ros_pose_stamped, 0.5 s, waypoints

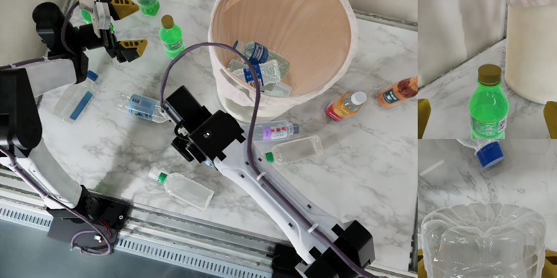R 248 69 106, 13 22 -97, 87 -50 0, 61. L 472 263 161, 48 -88 0, -88 -48 0, 90. Camera 143 8 759, 16 4 -99, 24 -97 0
right_pose: {position: {x: 0.2484, y: 0.0687, z: 0.1059}, orientation: {x: -0.859, y: -0.496, z: -0.113, w: 0.062}}
right_gripper: {position: 0.0608}
left_pose: {position: {x: 0.4716, y: 0.2635, z: 0.1610}, orientation: {x: 0.609, y: -0.362, z: 0.606, w: 0.362}}
left_gripper: {position: 0.0895}

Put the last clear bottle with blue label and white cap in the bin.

right_pose: {position: {x: 0.2557, y: 0.0602, z: 0.2815}, orientation: {x: -0.838, y: -0.465, z: -0.260, w: 0.122}}
right_gripper: {position: 0.0543}
